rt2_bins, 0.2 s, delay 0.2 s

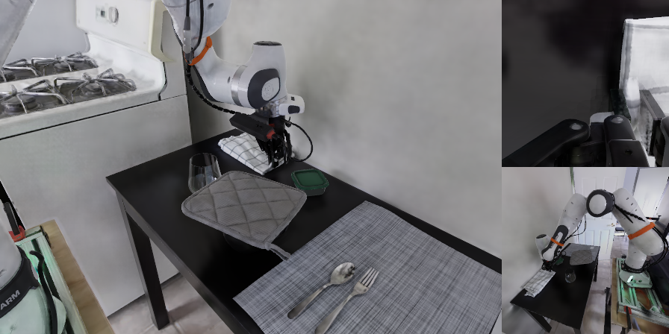R 673 113 26, 11 -1 -99, -1 100 -1, 9. Camera 99 -434 509, 56 63 -54, 75 -66 1

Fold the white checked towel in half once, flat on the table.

0 128 128 130 128 128 128 254
